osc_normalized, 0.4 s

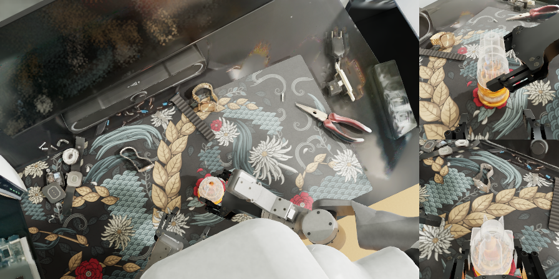R 258 -48 72, 65 57 -50, 66 -76 0, 49. L 213 18 69, 53 -74 -40, -81 -58 0, 65. Camera 106 20 1149, 22 -10 -97, -39 -92 0

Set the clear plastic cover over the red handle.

[-0.001, 0.000, -0.056, 0.000, 0.000, 0.000, 0.82, 0.000, 0.000, 0.000, 0.000, 0.000, 0.000, -0.83]
